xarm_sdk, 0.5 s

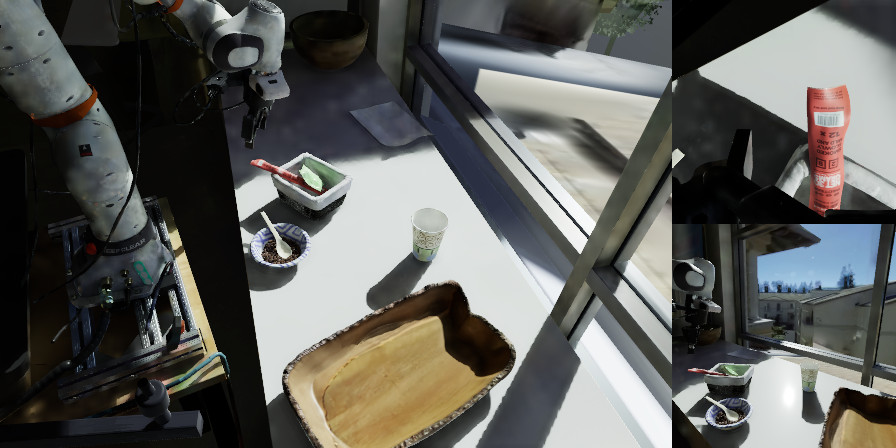R 356 188 196, -16 12 -98, 61 79 0, 88. Camera 104 -851 895, 30 65 -69, 90 -43 -1
arm.set_servo_cartesian([355.7, 187.6, 196.5, -180.0, -11.5, 142.1])
arm.set_gripper_position(850)

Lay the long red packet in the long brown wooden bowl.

arm.set_servo_cartesian([370.3, 186.5, 113.0, -179.8, -11.4, 144.7])
